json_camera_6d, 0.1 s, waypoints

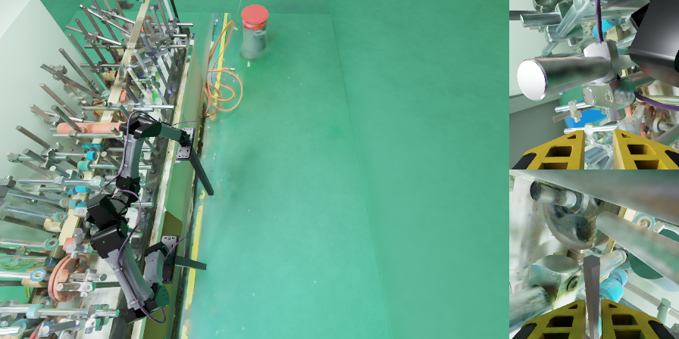R -677 166 1091, -83 28 47, -51 -6 -86, 6. L -569 154 850, -76 -10 64, 49 56 66, 15. Camera 2034, 0 -42 -91
{"right": {"position": [-0.677, 0.166, 1.091], "rotation": [0.214, 0.957, -0.197, -0.507, -0.064, -0.860], "gripper": 0.006}, "left": {"position": [-0.569, 0.154, 0.850], "rotation": [0.430, -0.819, 0.379, 0.489, 0.564, 0.665], "gripper": 0.015}}

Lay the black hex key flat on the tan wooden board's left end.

{"right": {"position": [-0.682, 0.171, 1.093], "rotation": [0.167, 0.965, -0.204, -0.504, -0.094, -0.858], "gripper": 0.000}, "left": {"position": [-0.569, 0.155, 0.850], "rotation": [0.437, -0.816, 0.378, 0.489, 0.568, 0.662], "gripper": 0.014}}
